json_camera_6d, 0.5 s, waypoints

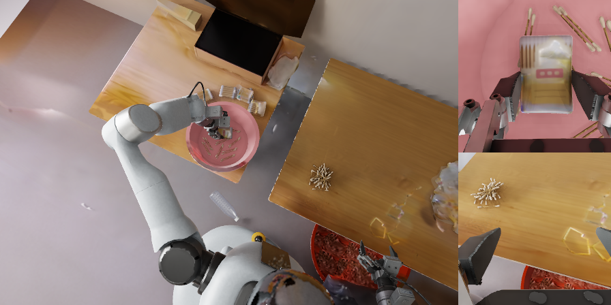R 515 321 1068, 15 -62 77, 98 17 -5, 98. L -27 -89 1351, 38 25 89, -4 97 -25, 52. Camera 1314, -1 -25 -97
{"right": {"position": [0.515, 0.321, 1.068], "rotation": [0.103, -0.769, -0.631, 0.983, 0.174, -0.053], "gripper": 0.098}, "left": {"position": [-0.027, -0.089, 1.351], "rotation": [0.926, -0.056, -0.374, -0.043, 0.967, -0.252], "gripper": 0.052}}

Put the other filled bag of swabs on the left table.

{"right": {"position": [0.515, 0.321, 1.068], "rotation": [0.103, -0.769, -0.631, 0.983, 0.174, -0.053], "gripper": 0.098}, "left": {"position": [-0.046, -0.122, 1.286], "rotation": [0.926, -0.116, -0.360, 0.024, 0.968, -0.250], "gripper": 0.036}}
